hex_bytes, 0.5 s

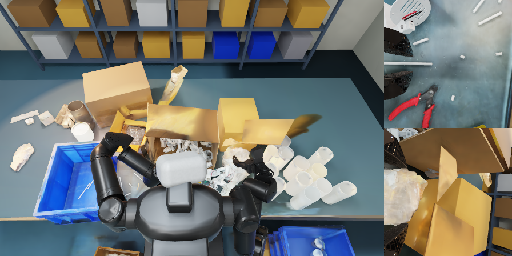R 304 1099 583, -21 56 80, 96 -5 29, 92. L -73 1276 398, 1 100 0, 100 -1 1, 25. Camera 1315, 2 82 57, 100 -2 0

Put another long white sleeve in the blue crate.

8008008008008008000008058029008027FF802B91
